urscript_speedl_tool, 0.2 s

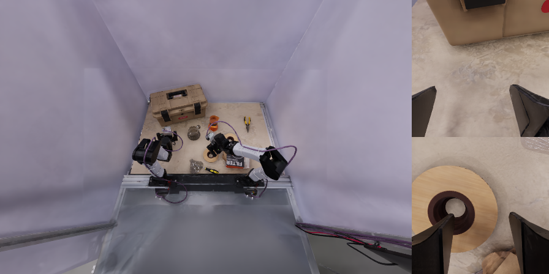R 75 911 390, -46 80 39, 65 0 76, 66. L -298 901 520, -24 20 95, 97 11 22, 88. Camera 961, 1 88 48, 100 -1 0

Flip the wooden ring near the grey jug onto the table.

speedl(in_tool([-0.007, 0.000, 0.024, 0.00, 0.00, 0.00]), a=5) # right
rq_move(63) # right
speedl(in_tool([0.000, 0.000, 0.000, 0.00, 0.00, 0.00]), a=5) # left
rq_move(0) # left
